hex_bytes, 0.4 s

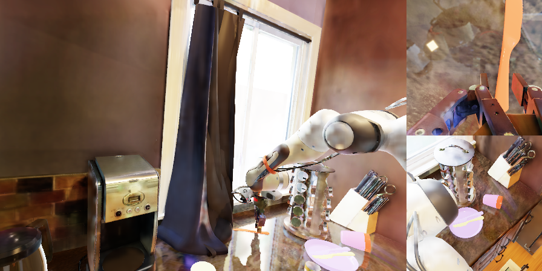R 307 510 896, 1 100 -3, 8 3 100, 35. Camera 538, 1 10 100, 100 -8 0

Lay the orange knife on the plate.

7FC80384F7F88098009D0
